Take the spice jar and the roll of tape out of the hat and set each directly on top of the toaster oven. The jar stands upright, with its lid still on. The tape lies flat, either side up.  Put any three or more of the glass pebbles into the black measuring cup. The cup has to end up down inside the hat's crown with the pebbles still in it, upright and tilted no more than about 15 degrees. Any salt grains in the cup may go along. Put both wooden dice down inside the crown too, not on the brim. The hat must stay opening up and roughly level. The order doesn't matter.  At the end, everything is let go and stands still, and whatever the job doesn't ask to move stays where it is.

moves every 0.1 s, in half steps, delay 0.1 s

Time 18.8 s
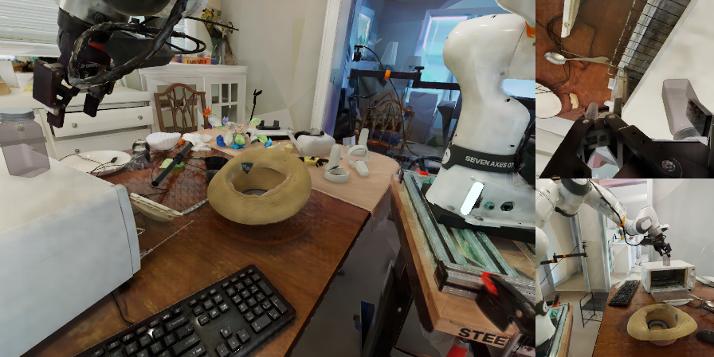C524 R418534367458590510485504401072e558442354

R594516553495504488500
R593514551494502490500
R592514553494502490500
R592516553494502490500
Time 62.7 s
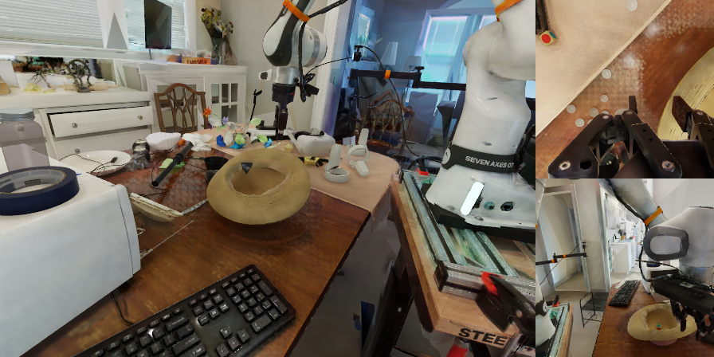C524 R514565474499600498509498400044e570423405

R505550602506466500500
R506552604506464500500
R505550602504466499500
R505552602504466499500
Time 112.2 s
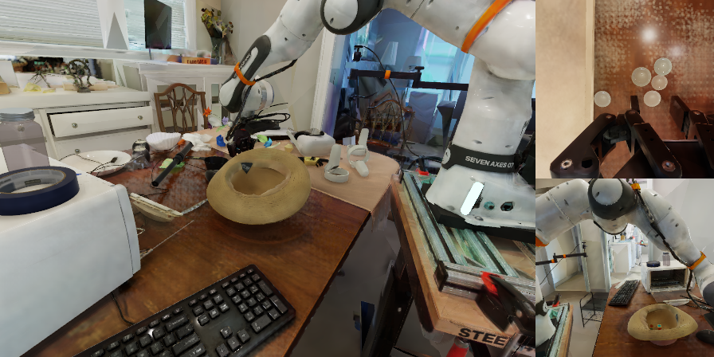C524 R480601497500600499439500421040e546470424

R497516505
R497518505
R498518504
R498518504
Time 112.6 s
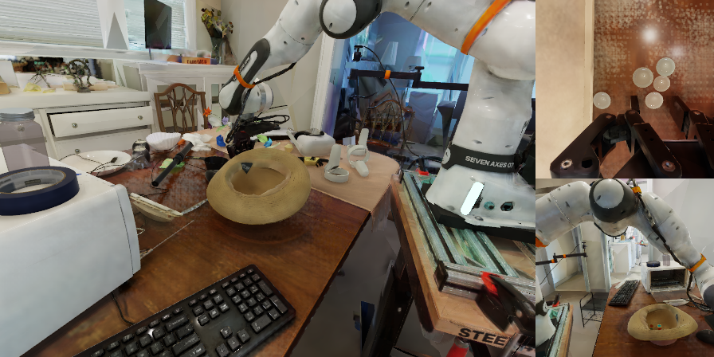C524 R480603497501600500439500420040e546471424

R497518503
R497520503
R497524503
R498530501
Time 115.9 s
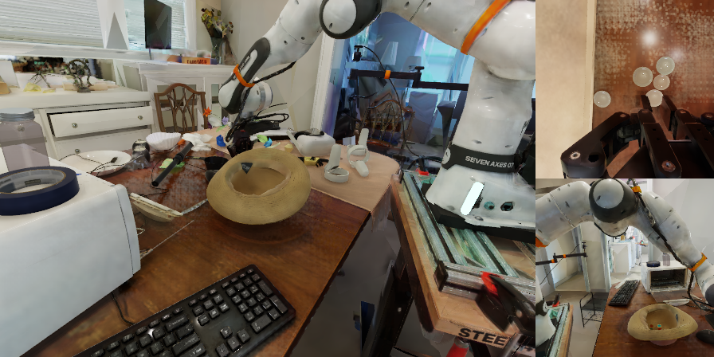C524 R479601497502600498441500419018e546471424

R413392468503480503490
R401420467503478503490
R402448474503476503490
R416492483503480503490
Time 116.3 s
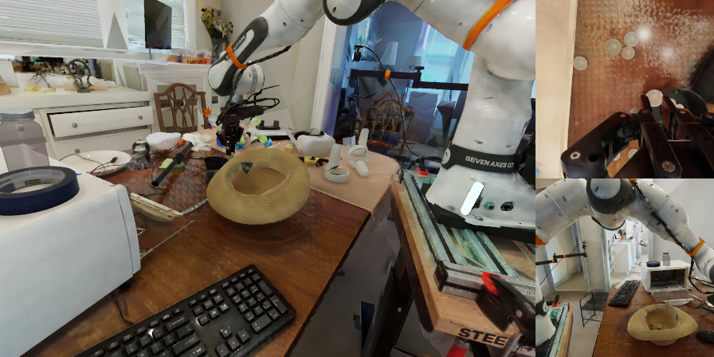C524 R468588492500600499448499414018e546466421

R429524496505484503490
R442542503505488503490
R450546507504490502490
R457530511504492502490
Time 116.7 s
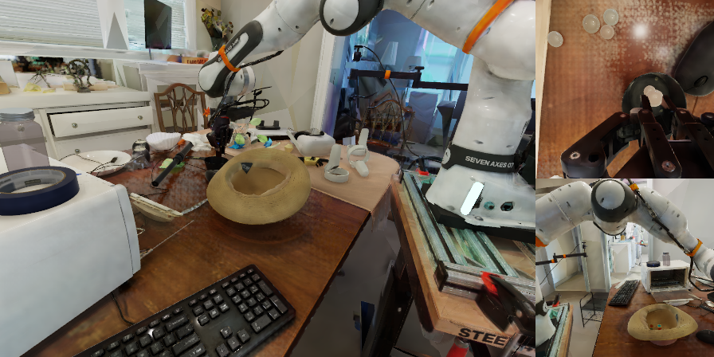C524 R461591488500600499455499411018e544471421

R464520513503494503490
R472512514503496503490
R477508513
R480506510
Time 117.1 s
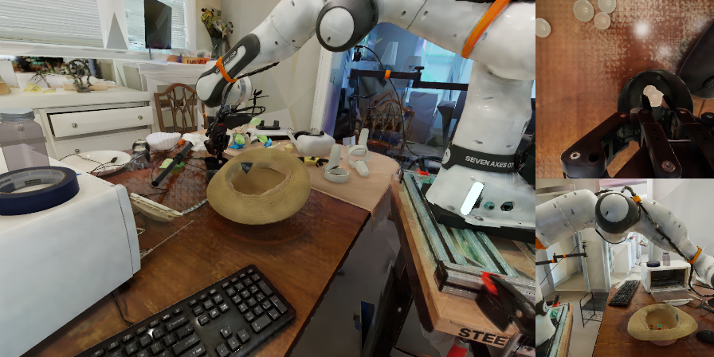C524 R458596489499600500456500410018e543478422

R478506509
R478504509
R483498505500498500490
R490492501
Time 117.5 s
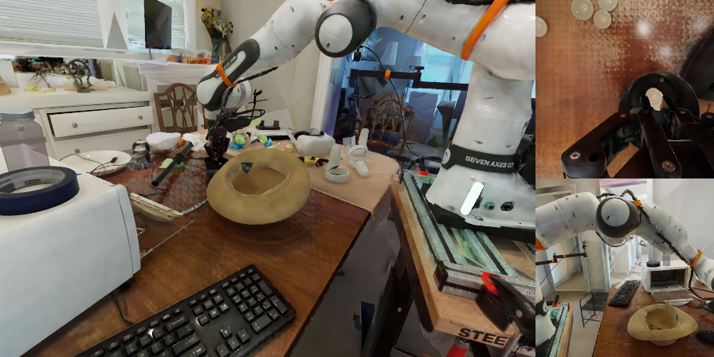C524 R458599489500600500457500410018e543481422

R489488499
R489488499499498498514
R489488499499498498510
R489488502500498500510
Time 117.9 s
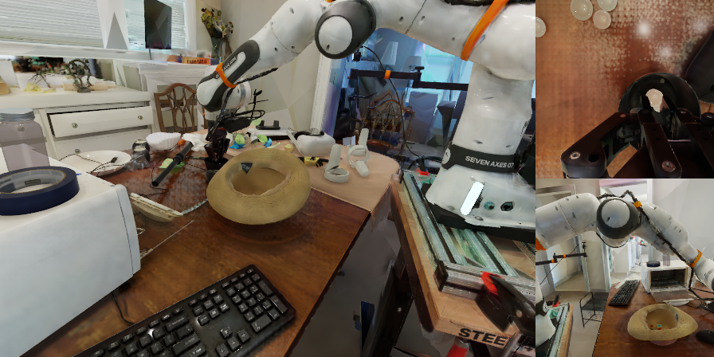C524 R459600489500600500457500410022e543481423

R487486503
R486486505
R487488503
R491492502
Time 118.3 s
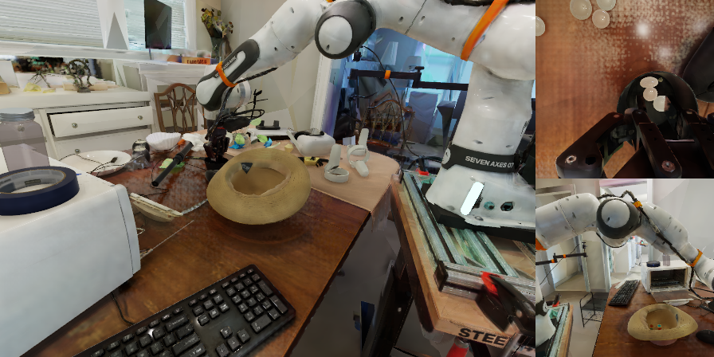C524 R458599489500600499457499410028e543481423

R495496504
hold
R503502503
hold
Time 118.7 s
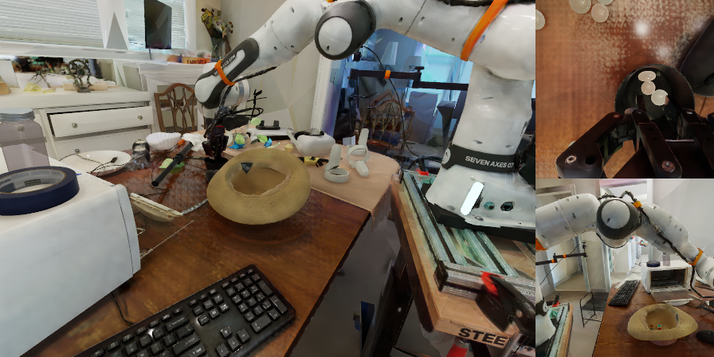C524 R457598489500600499457499410028e543482423

hold
hold
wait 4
R503486495499500496500
R509474492
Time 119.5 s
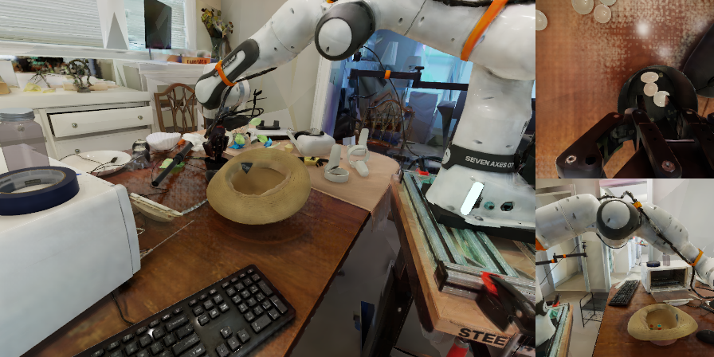C524 R457598489500600500457500409028e543482423

R490450498501494502500
R470430502505488506500
R450438507509482513514
R441454509510478515514
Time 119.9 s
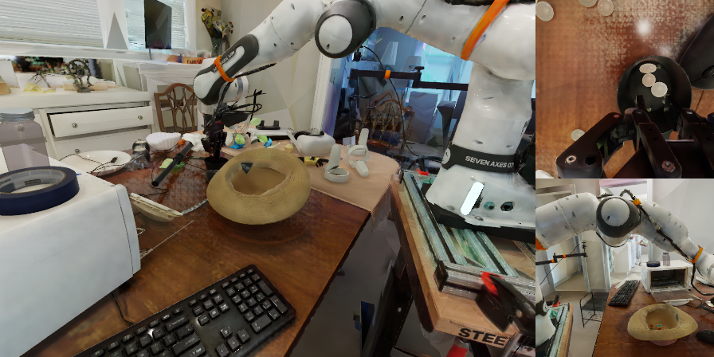C524 R454593490499600501461501408029e543481422

R444476512512480516513
R450496512510482515500
R454508511508486515500
R457514511508488515500
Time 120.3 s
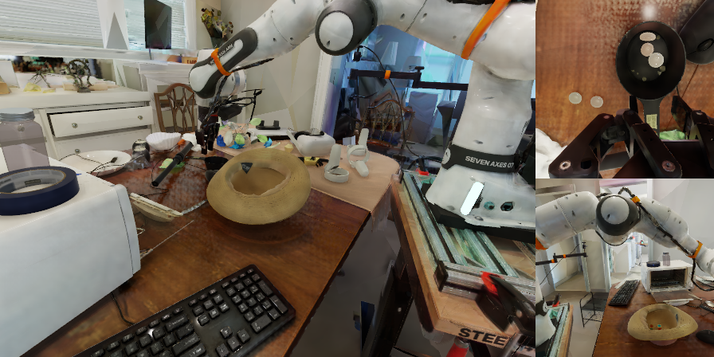C524 R447588491492600506470503405043e543480422

R461514510506490513500
R465512512505492512500
R468510512505492512500
R469508514505494512500
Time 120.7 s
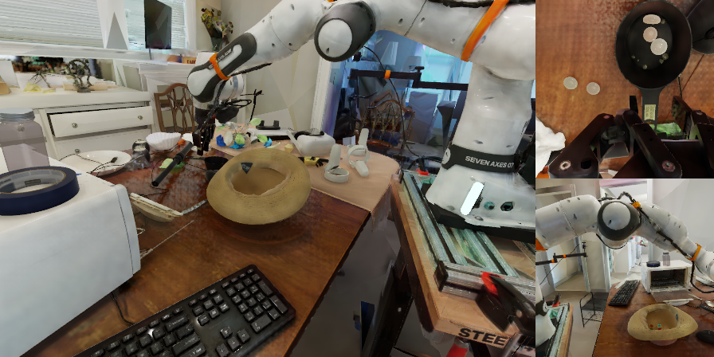C524 R443589492488599508475505403043e543483422

R481506509501496507500
R491506502
R494504502
R496502501
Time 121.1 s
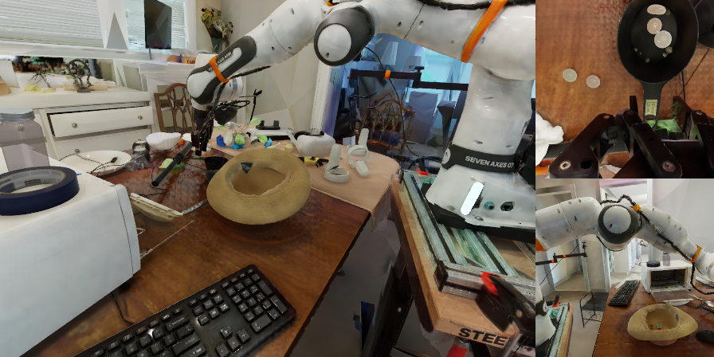C524 R442590492487599509477506403043e543485422

R494502502
R496502501
R496502501
R496502501
R494502502
R497500503
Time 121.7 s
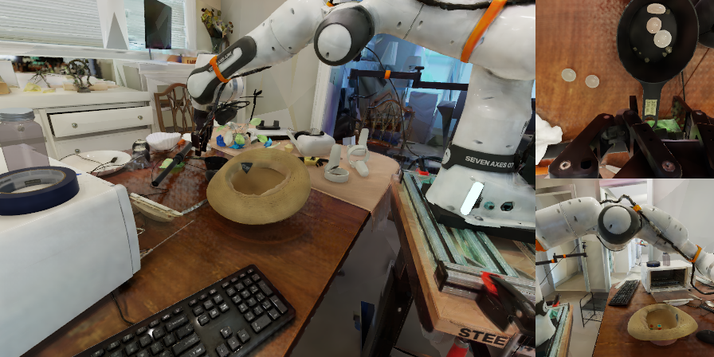C524 R441590492486599509477506403043e543485423

hold
hold
hold
hold
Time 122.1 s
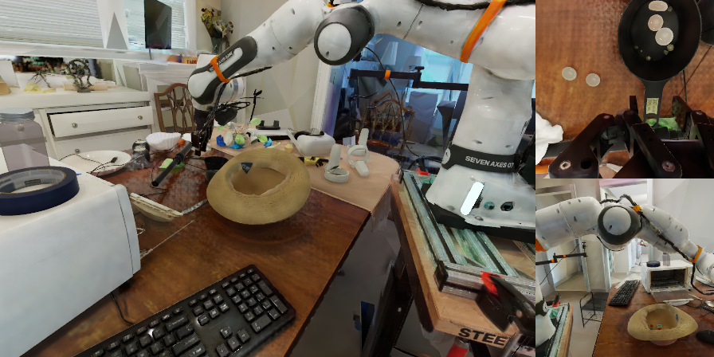C524 R441590493485598509477505403043e543485423

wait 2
R494512502503498500500
R490522506505498503500
R487534506504496505500
R488542505504496505500
R490542504503496503500
R491536505
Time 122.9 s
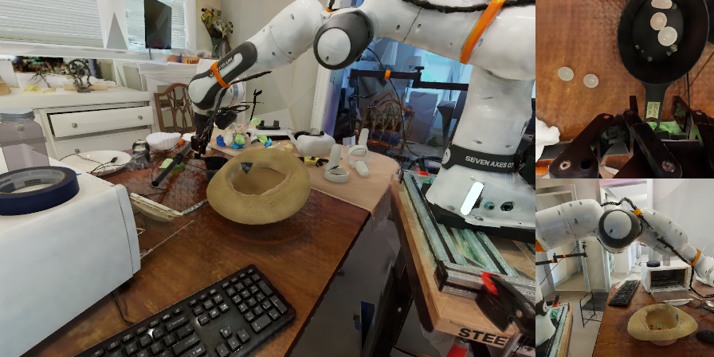C524 R440594493484598510479506403043e543488423

R490530506503496503500
R490524506
R490518506
R496508501500498500500
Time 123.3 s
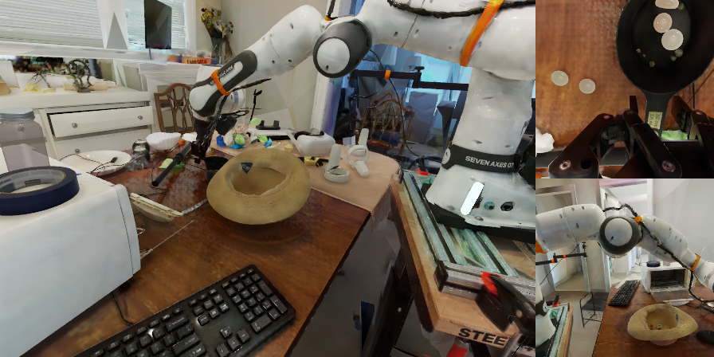C524 R440598493483598511480507402043e544492423

R502500496497498497500
R502496496
R502496496
R503498495497500497460
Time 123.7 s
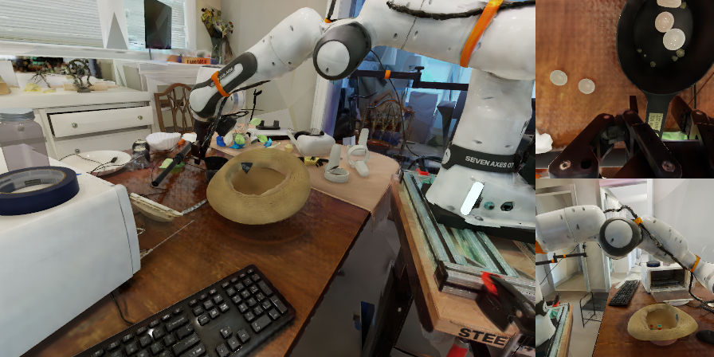C524 R440598493483598511481508402043e544493424

R503498495497500497460
R505498496497500497460
R505498496497500497469
R505498496497500497478
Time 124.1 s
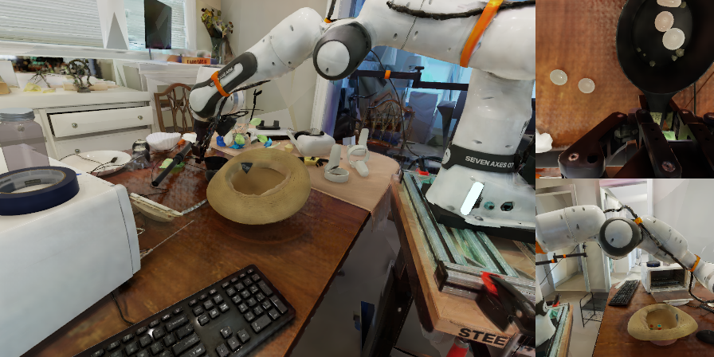C524 R440598493483598511481507402022e544493424

R503498497497500497479
R502498499499500498479
hold
hold
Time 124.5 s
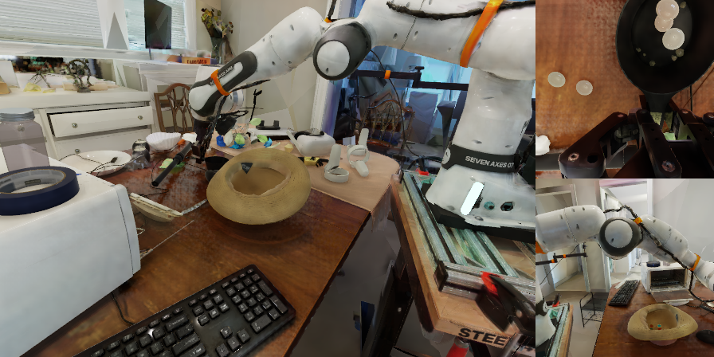C524 R440598492484598509481506402022e544493424

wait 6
R506490498499500498490
R510480494497500497490
R510468494
R510456494
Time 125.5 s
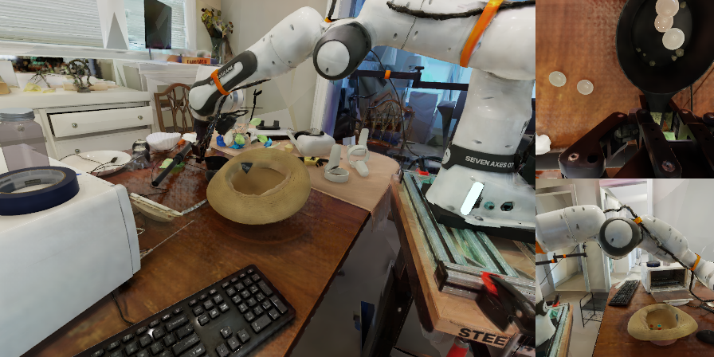C524 R440598492484598509481506402022e544492424

R515418492
R518386490
R530362474498492494490
R542350457498486494490
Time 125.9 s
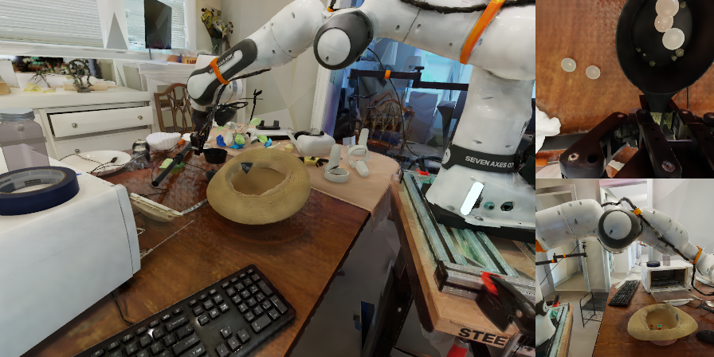C524 R439588493483598510481506402022e544485423

R567362431498474494490
R585378409498466494490
R599410397499462496490
R600436393499462498490
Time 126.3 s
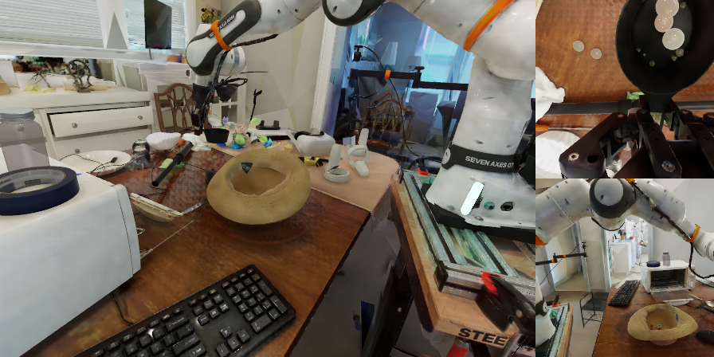C524 R442568488483598507494506400022e546465419

R602462392498460501490
R600476396498460501490
R600482399501460502490
R598482403501462502490
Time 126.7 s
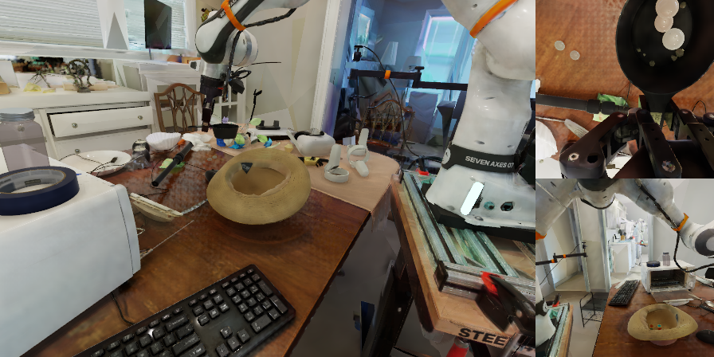C524 R451562475482598503514505401022e551447413

R597480404501462502490
R595478405501462502490
R592478408503462503490
R591478409503462503490
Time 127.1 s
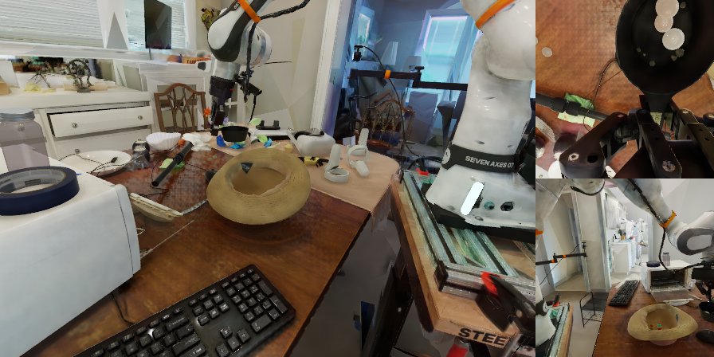C524 R460562463483598499533505406022e558437410

R591478412503462503490
R591478412503462503490
R590478415503464503490
R590478418501464504490
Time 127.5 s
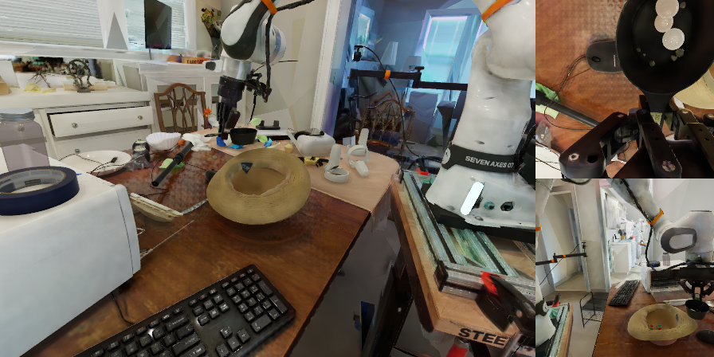C524 R470561450484599495551504414022e564429407

R589478419501464504490
R589478422502462506490
R589478422502462506490
R587478421502464506490
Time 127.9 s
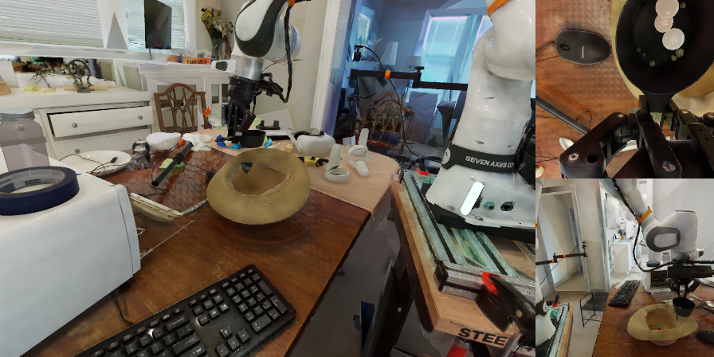C524 R479560438485599492567504426022e571423404

R581492423504464507490
R574506427504466510490
R557508447504476510490
R544524469502486509490
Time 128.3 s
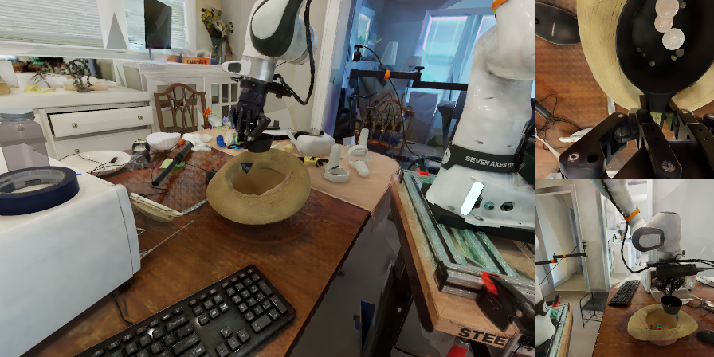C524 R487560427486598489580505441022e577418401

R533530487502494506490
R527534497502498506490
R520538501
R515538502
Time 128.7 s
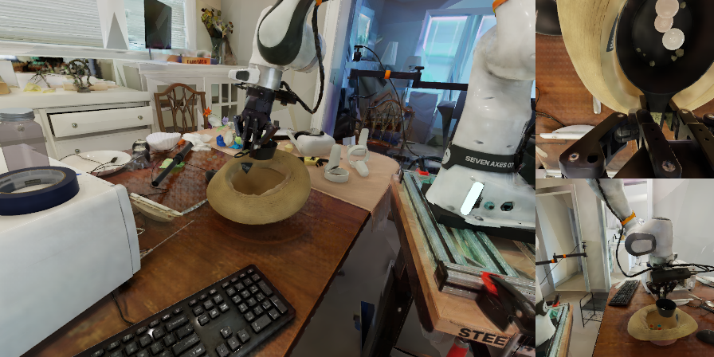C524 R491564423485598489584507446022e577418401

R513534502
R513530502501502504490
R511524504
R511518504
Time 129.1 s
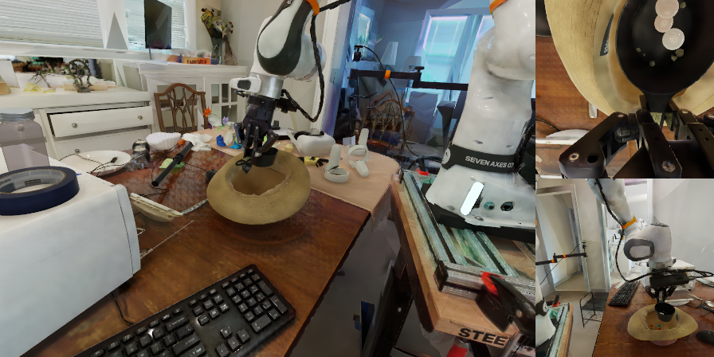C524 R492569422485598488584507447022e574420402

R514512504501502502490
R521506503500504500490
R518504503
R517502504
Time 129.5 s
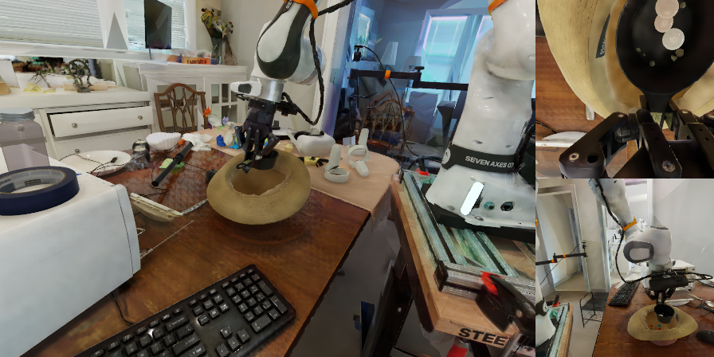C524 R492570422485598488585506447022e573421403

R517502504
R517502504
R517502504
R517502504
R514500504
R510498505
R505494503
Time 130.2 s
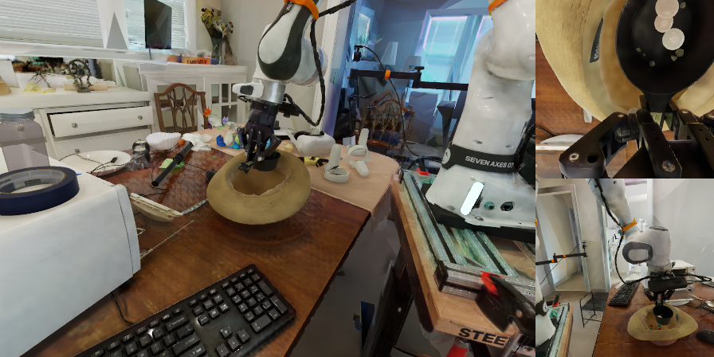C524 R494571422486598488584505446022e573421403

R503494503
R501492502
R500492500
R500494500
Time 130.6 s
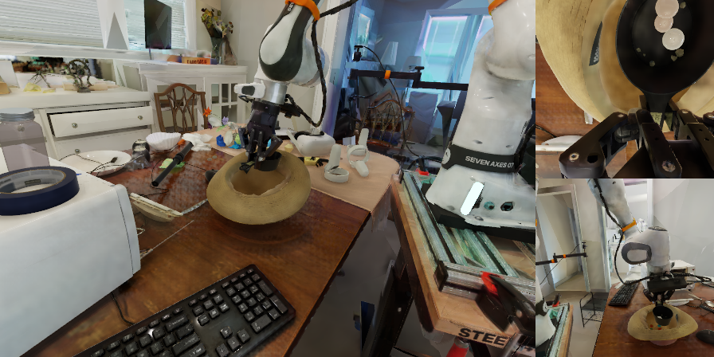C524 R494571423485598488583506445022e573421403

R500496500
hold
hold
hold
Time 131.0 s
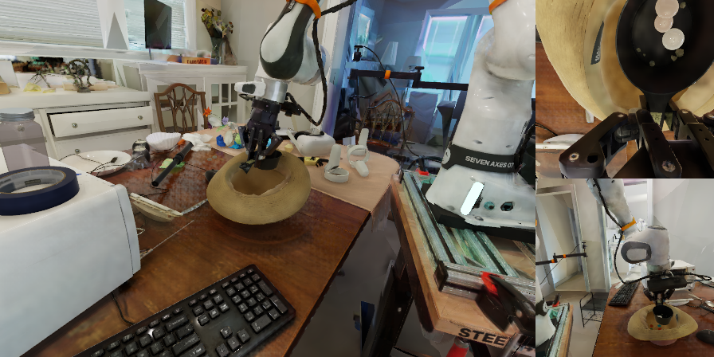C524 R494570423484598489583507445022e574420403

hold
R494520502503498500490
R490538506504498502490
R490568506
R490592504
R489584499
R485582498
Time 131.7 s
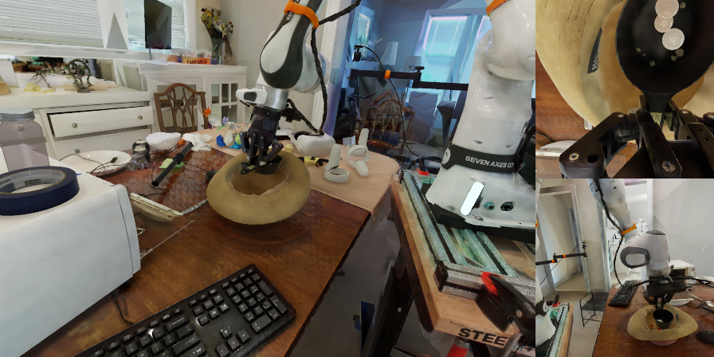C524 R495576423484598491584508446022e571423404

R477574501
R476566503
R476562503
R477548501
